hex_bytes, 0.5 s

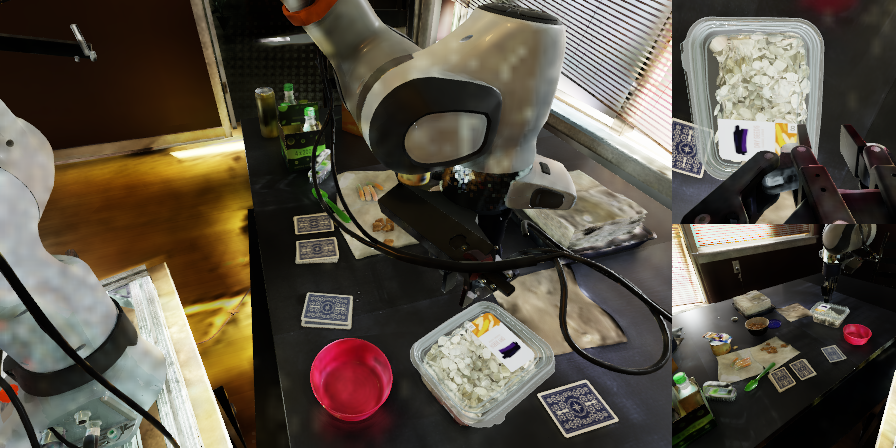R 158 414 338, 2 100 -3, -54 4 84, 29. Camera 568, -2 65 76, 100 3 0

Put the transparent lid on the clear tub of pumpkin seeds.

done
